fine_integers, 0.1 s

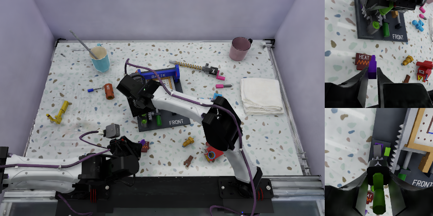R 299 92 77, 46 17 -87, 36 -93 1, 36. L 143 103 89, 85 -27 -46, 3 -84 55, 15. Camera -168 10 949, 48 0 -88, -1 -100 0
29885,9209,7727,-29114,-5386,-7649,3594,14330,10296,8899,22971,4135,12568,1473

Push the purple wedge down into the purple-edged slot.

30380,8318,8322,-29603,-3481,-7846,0,14331,10289,8904,22971,4136,12568,0
